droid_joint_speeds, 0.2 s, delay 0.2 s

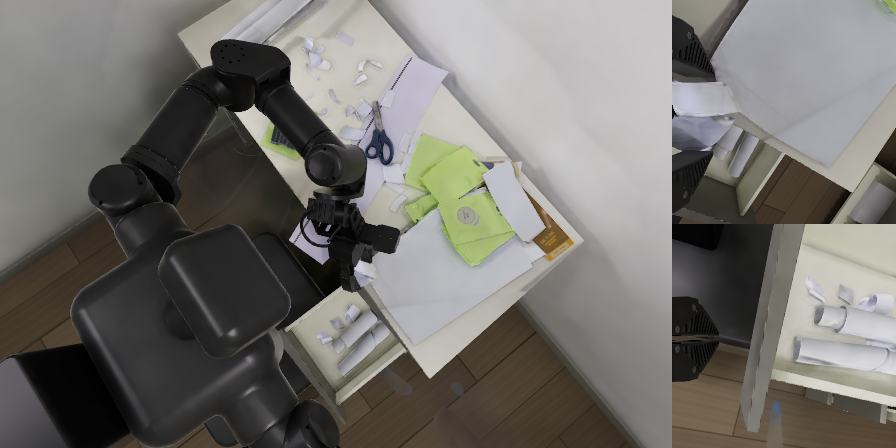R joints 157 -107 -33 -107 -57 -48 -38, -69 -325 -192, 25 24 -94, 25 -95 -17, 4. L joints 98 149 91 -118 133 52 46, 264 -89 71, -2 -43 -90, -84 -48 24, 69. Camera 175 -107 997, 12 16 -98, 80 -60 0

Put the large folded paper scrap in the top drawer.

[0.00, 0.00, 0.00, 0.00, 0.00, 0.00, 0.00, 0.97, 0.32, 0.65, -0.36, 0.11, -0.55, -0.19, 0.17, 0.53]
